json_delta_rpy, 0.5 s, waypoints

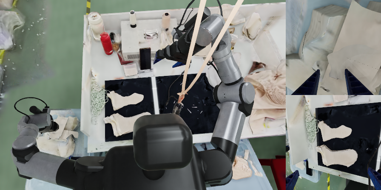R 462 -100 421, 17 47 -86, 3 -88 -48, 103. L 314 585 -15, 13 14 -98, 4 -99 -14, 40. Camera -27 24 1214, 40 -2 -92, -8 -100 -2

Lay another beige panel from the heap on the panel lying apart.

{"right": {"position": {"x": -0.1, "y": 0.2, "z": 0.1}, "rotation": {"roll": 0.0, "pitch": -0.1, "yaw": 0.0}}, "left": {"position": {"x": 10.6, "y": -42.8, "z": 152.7}, "rotation": {"roll": -2.2, "pitch": -0.8, "yaw": 0.4}}}
